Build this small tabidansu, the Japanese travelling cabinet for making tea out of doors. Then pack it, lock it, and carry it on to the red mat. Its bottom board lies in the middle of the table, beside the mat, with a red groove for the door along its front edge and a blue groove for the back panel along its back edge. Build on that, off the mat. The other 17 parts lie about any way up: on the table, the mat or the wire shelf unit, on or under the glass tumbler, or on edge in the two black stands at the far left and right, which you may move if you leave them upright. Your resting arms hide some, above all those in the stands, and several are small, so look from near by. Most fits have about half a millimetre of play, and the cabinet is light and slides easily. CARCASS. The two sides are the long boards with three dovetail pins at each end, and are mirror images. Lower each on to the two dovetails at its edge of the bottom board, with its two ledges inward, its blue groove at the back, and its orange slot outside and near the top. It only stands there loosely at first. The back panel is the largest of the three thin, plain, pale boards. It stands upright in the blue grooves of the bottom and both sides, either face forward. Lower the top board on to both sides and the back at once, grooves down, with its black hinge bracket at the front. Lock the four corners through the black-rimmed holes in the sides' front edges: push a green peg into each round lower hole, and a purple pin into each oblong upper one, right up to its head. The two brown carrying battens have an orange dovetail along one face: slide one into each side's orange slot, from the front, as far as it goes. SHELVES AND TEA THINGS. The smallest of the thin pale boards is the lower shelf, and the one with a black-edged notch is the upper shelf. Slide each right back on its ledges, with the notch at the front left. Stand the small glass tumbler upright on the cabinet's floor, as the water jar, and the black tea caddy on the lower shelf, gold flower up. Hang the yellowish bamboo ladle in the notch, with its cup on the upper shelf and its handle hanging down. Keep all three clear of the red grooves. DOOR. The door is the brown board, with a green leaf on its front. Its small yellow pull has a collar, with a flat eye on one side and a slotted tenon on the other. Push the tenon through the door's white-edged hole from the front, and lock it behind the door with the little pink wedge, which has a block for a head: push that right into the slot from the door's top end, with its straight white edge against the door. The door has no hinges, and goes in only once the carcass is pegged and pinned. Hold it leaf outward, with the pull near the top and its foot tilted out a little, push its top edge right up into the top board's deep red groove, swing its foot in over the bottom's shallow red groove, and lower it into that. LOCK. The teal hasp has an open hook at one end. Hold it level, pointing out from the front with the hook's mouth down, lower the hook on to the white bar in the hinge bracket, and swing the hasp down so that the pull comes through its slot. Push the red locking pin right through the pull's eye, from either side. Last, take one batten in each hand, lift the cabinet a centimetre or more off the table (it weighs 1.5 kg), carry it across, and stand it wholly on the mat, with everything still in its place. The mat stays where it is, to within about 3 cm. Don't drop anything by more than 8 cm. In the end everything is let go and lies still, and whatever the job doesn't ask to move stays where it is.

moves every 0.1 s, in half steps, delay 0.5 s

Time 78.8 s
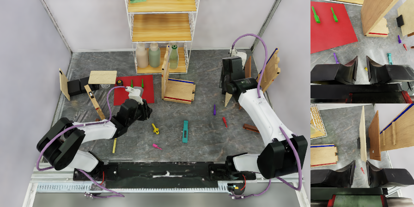C560 R583687388530566569595485472036 L489722372544546577589469467026

R501520541485492519500 L588442561541506502500
R495516544488492519500 L590446565540506501500
R495514541491492516500 L587454568534504501500
R496514534494494513500 L584460571530504500500
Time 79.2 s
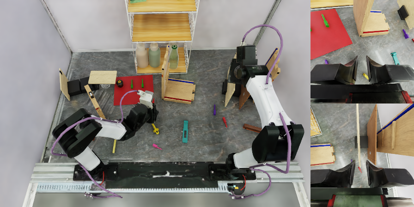C560 R590689393524576560596490474036 L498727373545541579589483458026

R494514527495494512500 L580460573527504500500
R494510522499494510500 L573466574524502497500
R495506523500496508500 L561474569520502496500
R497506521502496507500 L550478558515502495500
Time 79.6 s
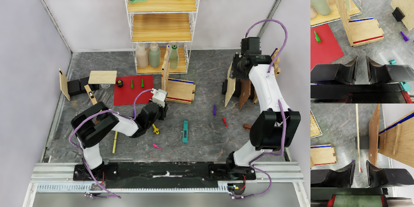C560 R591690398519582555597495474036 L510726380547534581588493452026

R497506521502496507500 L538486548513502495500
R497506521502496507500 L530488541511502494500
R497506521502496507500 L523488537512500492500
R498504520502496504500 L516494530510500492500
